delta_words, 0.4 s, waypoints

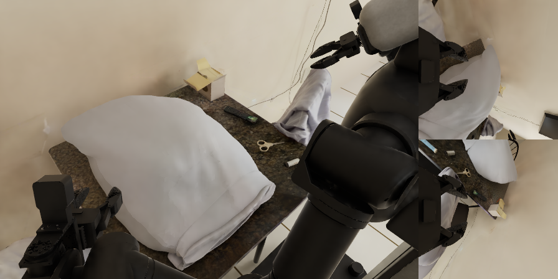R 390 526 949, -77 60 20, 25 1 97, 73. L -250 533 368, -6 43 90, 100 3 5, 55. Camera 746, 0 70 71, 100 0 0

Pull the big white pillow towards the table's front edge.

R left 106 down 23 near 45 ccw 14 tipright 1 close 26 L left 36 down 54 near 16 tipnear 11 cw 12 close 32
